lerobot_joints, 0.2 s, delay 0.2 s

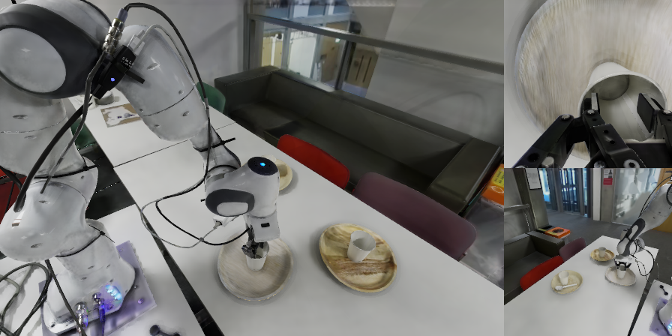R joints -27 9 1 -149 2 159 42, 392 -192 82, 0 1 -100, 94 35 0, 44. Camera 100 -523 765, 48 61 -63, 80 -60 3
{"j1.pos": -27.2, "j2.pos": 9.2, "j3.pos": 1.4, "j4.pos": -149.3, "j5.pos": 2.1, "j6.pos": 159.3, "j7.pos": 41.8, "grip.pos": 50}

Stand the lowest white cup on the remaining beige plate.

{"j1.pos": -26.0, "j2.pos": 9.6, "j3.pos": 0.4, "j4.pos": -149.0, "j5.pos": 0.9, "j6.pos": 159.7, "j7.pos": 44.0, "grip.pos": 34}
